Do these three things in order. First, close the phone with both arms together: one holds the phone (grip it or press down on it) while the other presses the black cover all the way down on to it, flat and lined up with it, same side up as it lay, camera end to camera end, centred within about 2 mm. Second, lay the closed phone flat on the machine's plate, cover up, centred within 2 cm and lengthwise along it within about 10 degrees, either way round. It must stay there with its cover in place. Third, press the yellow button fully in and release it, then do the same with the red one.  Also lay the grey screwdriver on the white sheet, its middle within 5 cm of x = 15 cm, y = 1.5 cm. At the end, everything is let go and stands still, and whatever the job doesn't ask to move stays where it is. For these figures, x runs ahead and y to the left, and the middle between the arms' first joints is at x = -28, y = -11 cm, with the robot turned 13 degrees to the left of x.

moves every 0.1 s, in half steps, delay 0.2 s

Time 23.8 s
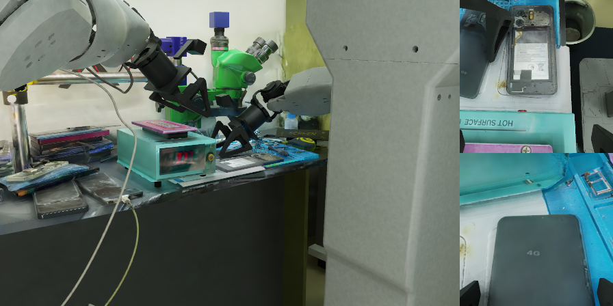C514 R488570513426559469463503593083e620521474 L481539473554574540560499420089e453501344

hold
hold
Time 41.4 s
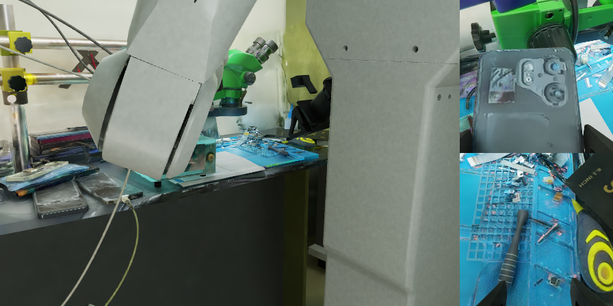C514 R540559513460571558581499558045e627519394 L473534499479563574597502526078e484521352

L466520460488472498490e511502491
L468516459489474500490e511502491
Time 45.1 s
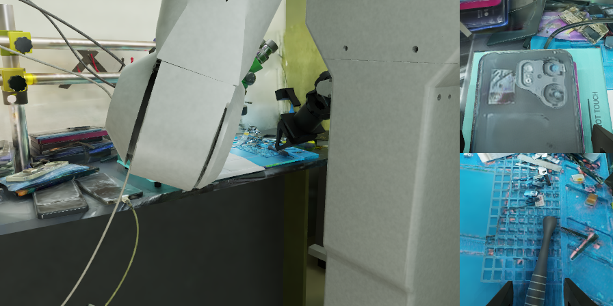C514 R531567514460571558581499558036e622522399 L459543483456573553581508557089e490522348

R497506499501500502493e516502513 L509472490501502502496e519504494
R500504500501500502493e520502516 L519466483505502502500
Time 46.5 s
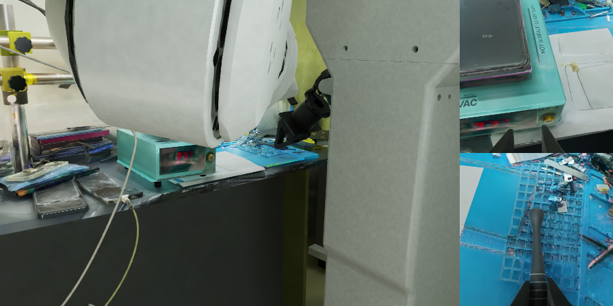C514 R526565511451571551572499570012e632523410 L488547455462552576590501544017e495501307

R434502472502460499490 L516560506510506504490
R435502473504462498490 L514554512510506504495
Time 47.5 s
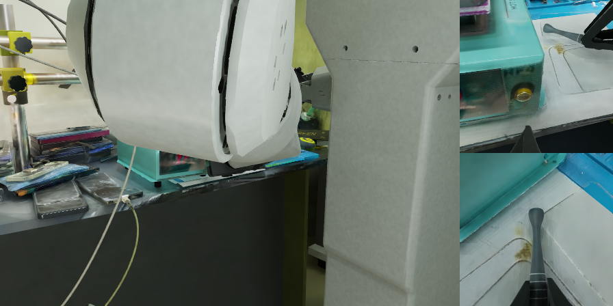C514 R495566497430571513516498599012e634525449 L492562458465543583592499539000e496504310

R500520496
R501506502
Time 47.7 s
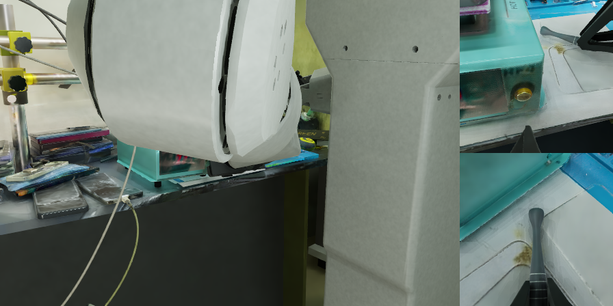C514 R494570495430571509512499599012e633524451 L492562458465543583592499539000e496504310

R504504500
R504504500
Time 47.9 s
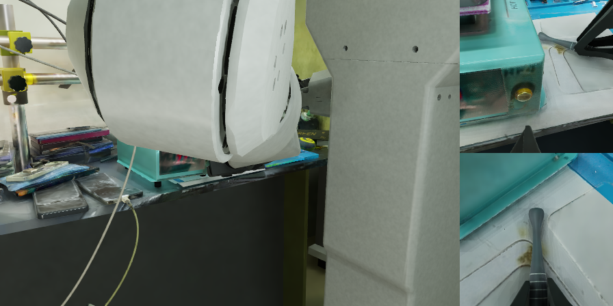C514 R494570495430571509512499599012e633524451 L492562458465543583592499539000e496504310

R504504498
R504504498
R504506498
R504504498
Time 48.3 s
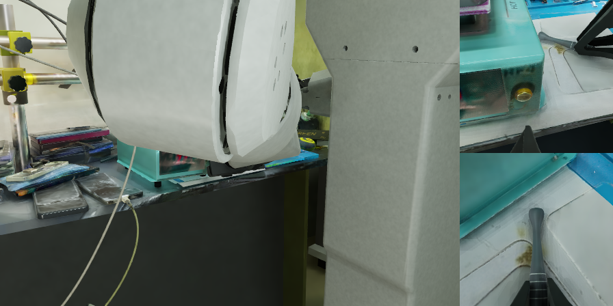C514 R494570495430571509511498599012e633524452 L492562458465543583592499539000e496504310

R504504498
R502504499
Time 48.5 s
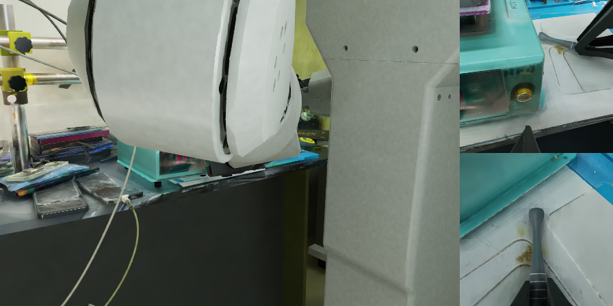C514 R494570495430571509511498599012e633524452 L492562458465543583592499539000e496504310

hold
R501502502500500500514 L496496510
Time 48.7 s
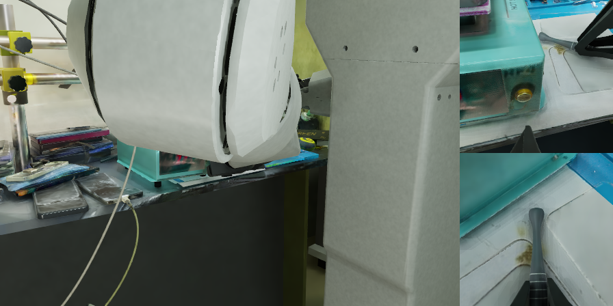C514 R494570495430571509511498599012e633524452 L492562458465543583592499539000e496504310

L491494519501500502500
R502502499500500500513 L486490523
L487492521
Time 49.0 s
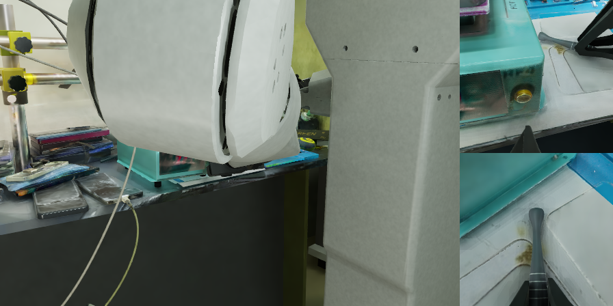C514 R494570495430571509511498599018e634524452 L491562459465543583592499539000e496505311

R499482498 L489498515
R499466498 L492502512
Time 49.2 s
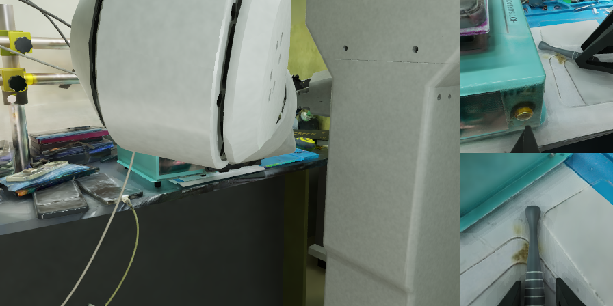C514 R494570496430571510512498599025e634524452 L490561462465542584592499539000e496506312

R495460493500492504500 L492502512
R491462489498486510500 L492502512
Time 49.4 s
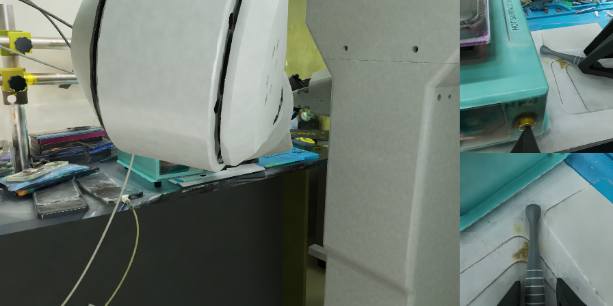C514 R494569496431572510512498599025e634524452 L489561463465542584592500539000e495507313

R494476492497476514495 L493502509
R492480492500470520495 L494502507
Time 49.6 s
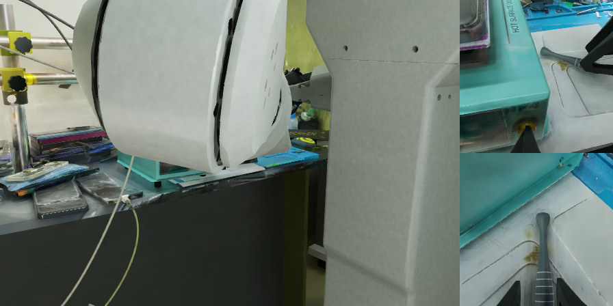C514 R494565493429570505507500600025e635523454 L489561464465542584592500539000e495507314

R495488493500468520491 L494502507
R496492495499470518494 L494502507
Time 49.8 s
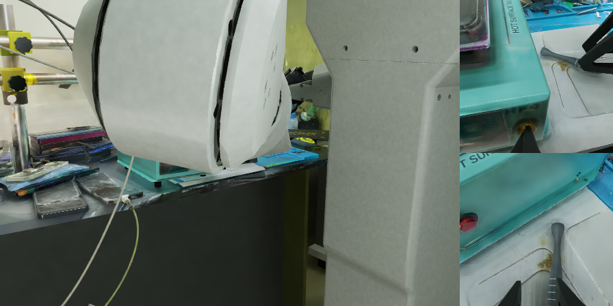C514 R493563491424565495495502600021e637522458 L489561464465542584592500539000e495507314

R493490490499470518491 L494502507
R491488489498468520494 L494502507
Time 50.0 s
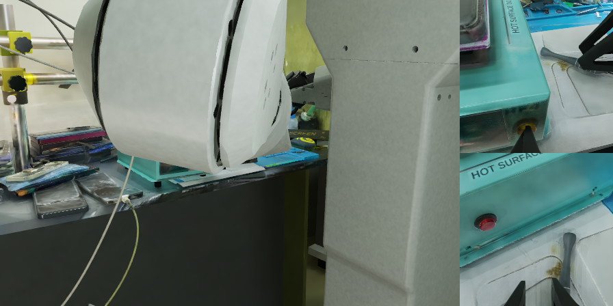C514 R493563489421560486484502599015e638520463 L489561464465542584592500539000e495507314

R491488489498468520495 L494502507
R492490492499470518500 L494502507
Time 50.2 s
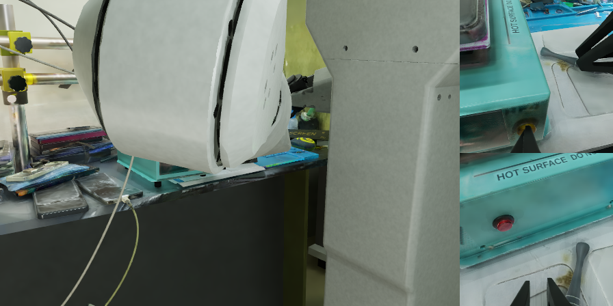C514 R492562487419554475472502596008e638519467 L489561464465542584592500539000e495507314

R490488491498474516493 L494502507
R487488490497478514495 L494502507
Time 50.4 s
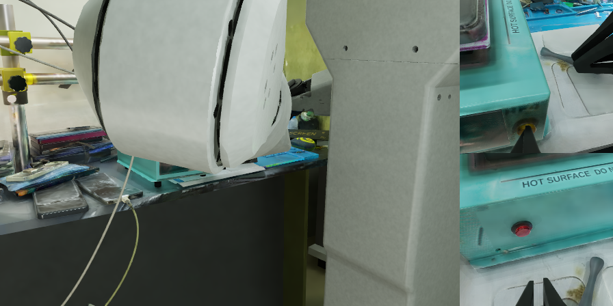C514 R492562485420549466461501592004e637519470 L489561464465542584592500539000e495507314

R489492494500484511500 L494502507
R487492495500494506500 L494502507
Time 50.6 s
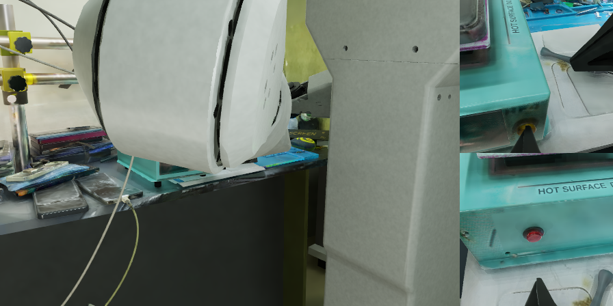C514 R491561484421545459454500589000e636518472 L489561464465542584592500539000e495507314

R482492493 L494502507
R480492489 L494502507
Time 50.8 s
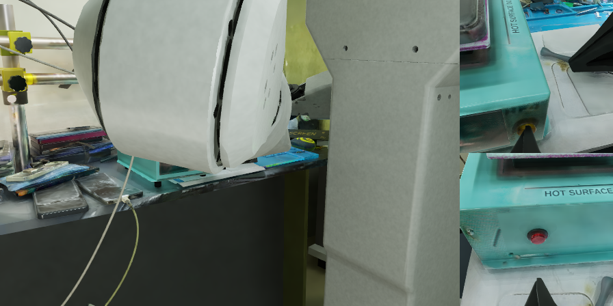C514 R491561484421544457452499587000e635518473 L489561464465542584592500539000e495507314

R482492488 L494502507
R489494494 L494502507
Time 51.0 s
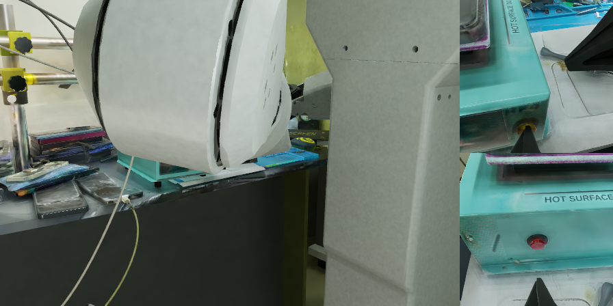C514 R489561483421543456451499587000e634518473 L489561464465542584592500539000e495507314

R493494499 L494502507
R496496500 L494502507
